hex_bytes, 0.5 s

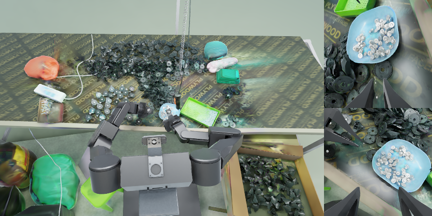R 18 1160 564, -35 67 65, 88 0 48, 54. L -90 1205 646, 71 68 19, -16 42 -89, 13. Camera 1278, -2 87 49, 100 2 0

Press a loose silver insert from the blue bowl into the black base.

699A3963881980B7E77368D079B9CC8336F6A04DC4
